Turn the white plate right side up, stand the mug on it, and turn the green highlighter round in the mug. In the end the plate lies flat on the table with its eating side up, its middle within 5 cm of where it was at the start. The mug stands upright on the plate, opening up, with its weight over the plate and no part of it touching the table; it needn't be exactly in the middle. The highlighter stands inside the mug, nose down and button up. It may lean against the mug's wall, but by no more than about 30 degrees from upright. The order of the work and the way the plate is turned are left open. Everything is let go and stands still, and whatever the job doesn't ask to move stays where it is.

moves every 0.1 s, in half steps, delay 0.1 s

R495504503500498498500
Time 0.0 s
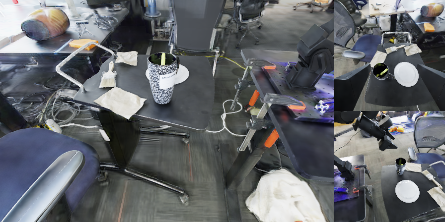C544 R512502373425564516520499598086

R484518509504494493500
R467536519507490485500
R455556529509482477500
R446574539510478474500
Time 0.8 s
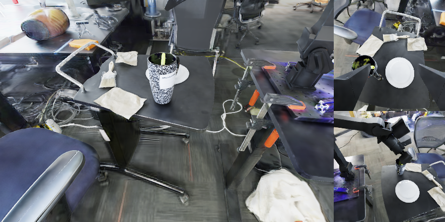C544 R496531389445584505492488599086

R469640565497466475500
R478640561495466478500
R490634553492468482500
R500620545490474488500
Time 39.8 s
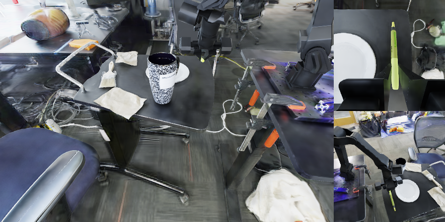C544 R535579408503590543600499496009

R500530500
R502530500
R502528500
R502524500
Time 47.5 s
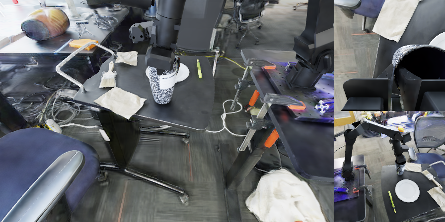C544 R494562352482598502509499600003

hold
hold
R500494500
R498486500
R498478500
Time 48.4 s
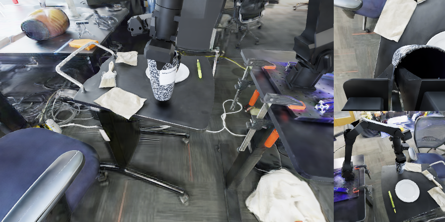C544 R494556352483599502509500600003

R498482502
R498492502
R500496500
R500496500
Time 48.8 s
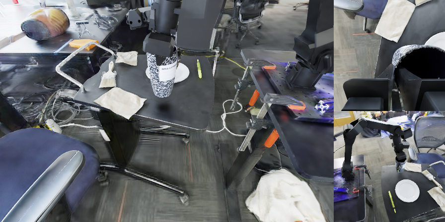C544 R494554352483599502509500600003

hold
R500496500
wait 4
R496500520500506500497
R486498573500518500497
R482498637500536500497
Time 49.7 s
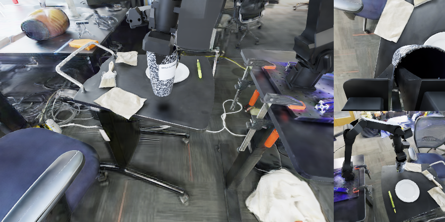C544 R493553357483599502514500599003

R492500685500546500497
R506500696500548500497
R517500672500542500497
R518500613500528500497
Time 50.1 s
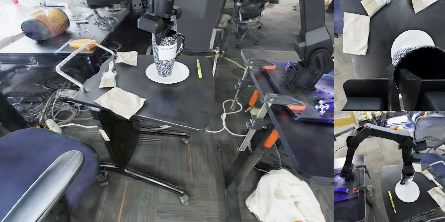C544 R494554395485599508545500589003

R509502543500510500497
R501502506
hold
hold
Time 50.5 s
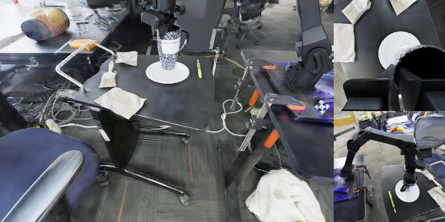C544 R495554400485599508549500587003

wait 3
R502510500
R500522498
R500532498
R500528500
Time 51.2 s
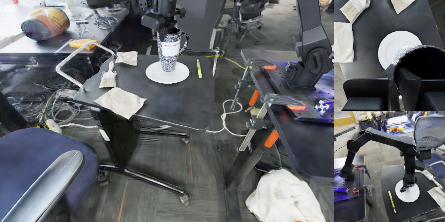C544 R495557400485599508549500587003

R500522500
R500514500
R500510500
R500510500
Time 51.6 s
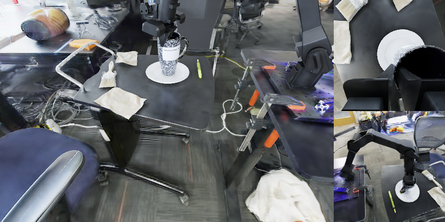C544 R495561400485599508549500587003

R500506500
R500504500
R500504500500502500523
R500504500500502500523
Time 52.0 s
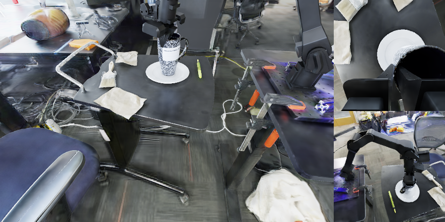C544 R495561400485598509549500587007

R500504500500500500519
hold
hold
hold
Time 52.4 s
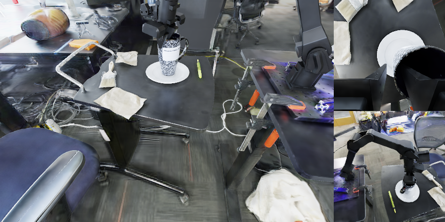C544 R495561400485598509549500587026

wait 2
R502488498
R505476497
R505470497
R504470499
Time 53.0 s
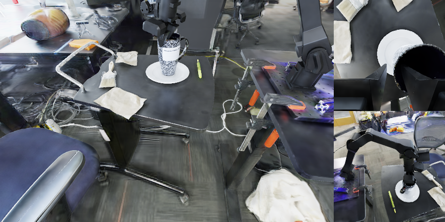C544 R496559400485598509549500587026

R504470499
R505470497
R505468497
R502476498
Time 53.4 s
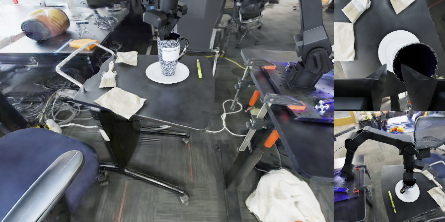C544 R496553399485598509549500587026

R502488498
hold
hold
hold
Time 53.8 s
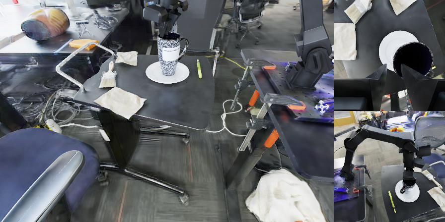C544 R497551399485598509549500587026

hold
R511492515497508497500
R542472552491530496500
R577446589484554497500
R605432599482568496500
R604434584484564497500
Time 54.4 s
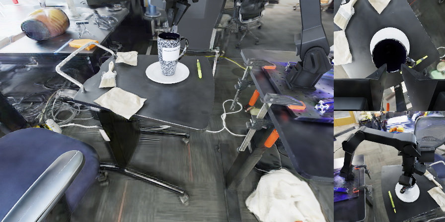C544 R510542414490599505573504568026

R575454551488544497500
R533480519494518499500
R503494503
hold
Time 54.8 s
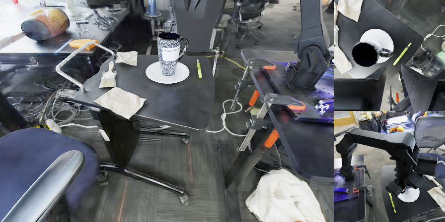C544 R520536420492600502585506552026

hold
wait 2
R502522509494506499500
R513578534481524492500
R531644554465546484500
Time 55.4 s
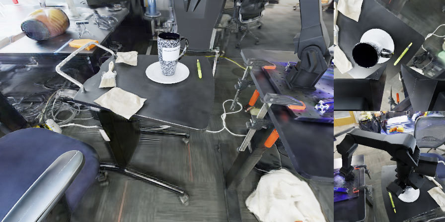C544 R520541422493600497588507547026

R552690561453562479500
R567698550451566481500
R567670531459560483500
R548610513474538488500
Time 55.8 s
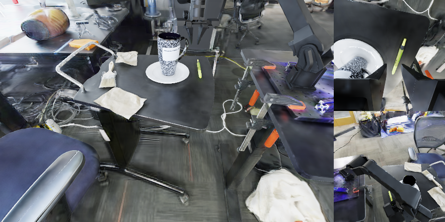C544 R531575432500596471600503509026

R520546502489516495500
R502508498
hold
hold
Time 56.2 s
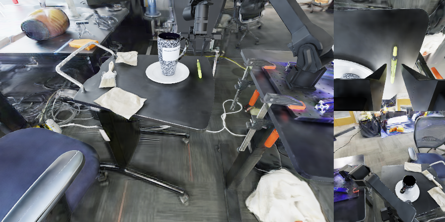C544 R536585432499593463600499496026

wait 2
R500506500
R502516500
R504522501
R504522501
R502514498
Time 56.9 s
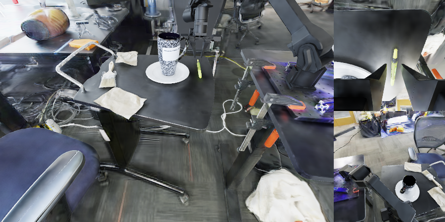C544 R536588432499593463600500496026

R500510498
R502512500
R500510500
R502510500
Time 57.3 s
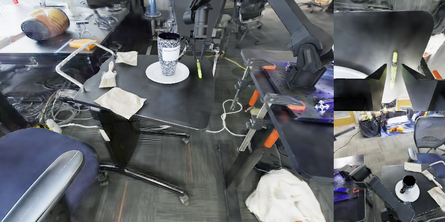C544 R536590432499593463600500496026

R502510500
R502508500
R500510498
R500510498
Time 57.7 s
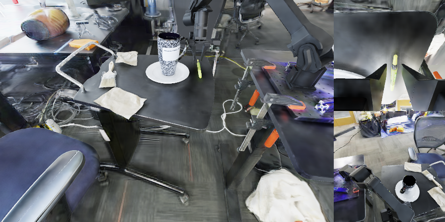C544 R536591432499593463600500496026

R502510498
R502506500
hold
R500502500500500500474
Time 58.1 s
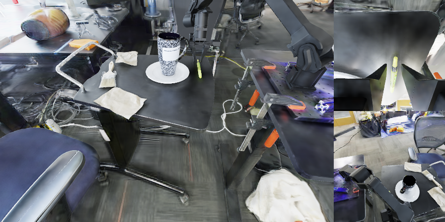C544 R536593432499593463600500496026

R500500500500500500474
R500500498500500500488
R500500500500500500495
R500502498500500500495
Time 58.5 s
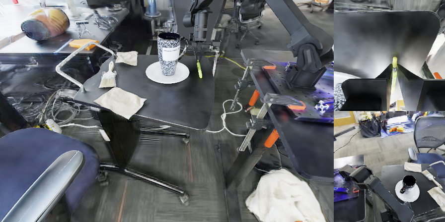C544 R536593432499593463600500496005

R500500500500500500495
R500494500
R500486500
R500482500
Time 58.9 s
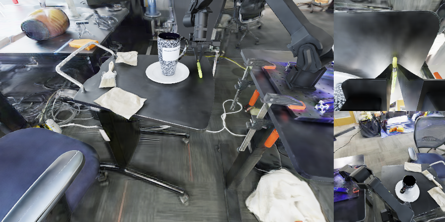C544 R536592432499593463600500496005

R500480502
R500490500
R500496500
hold
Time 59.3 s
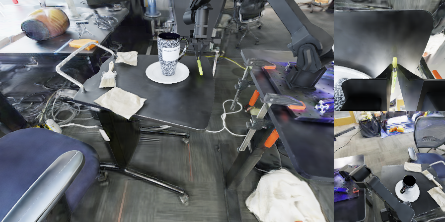C544 R536589432499593463600500496005

hold
R495492503504498501495
R486474507511492506495
R475446511519486515495
R464422513528480521495
R458398513535474526495
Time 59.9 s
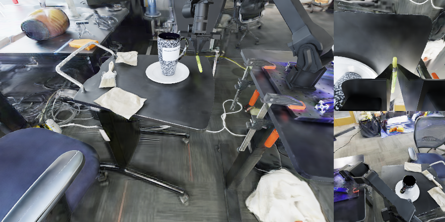C544 R533582434495596471600506503005

R453380508541470529495
R455366500546468531495
R459356493550468532495
R465354482550468532495
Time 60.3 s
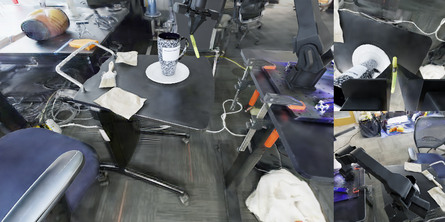C544 R522554435475597500592523531005

R473356476548470531495
R482366469547472527495
R489380467542476524495
R495400468535480520495
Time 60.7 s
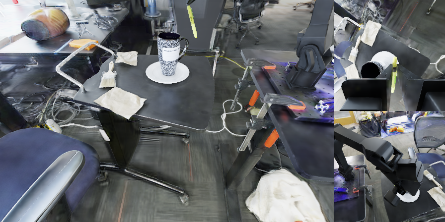C544 R518527429455586523578526557005

R498426473526486514495
R500456484517492508495
R501482494507496504495
hold
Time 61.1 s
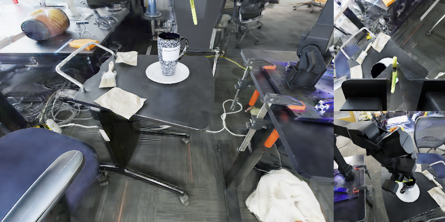C544 R517516426447579530572524565005

hold
hold
hold
R485500495506496501495
R445498482522482503495
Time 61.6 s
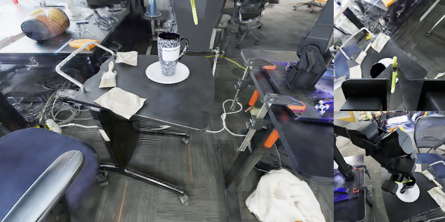C544 R517516426446579530571523566005

R402494460538468506495
R382488441547460510495
R391486437544464512495
R429490452531478509495
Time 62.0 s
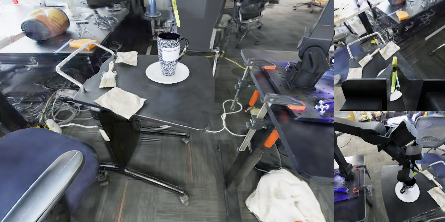C544 R495514415433565536551505586005

R470496479512492503495
R495498497
hold
hold
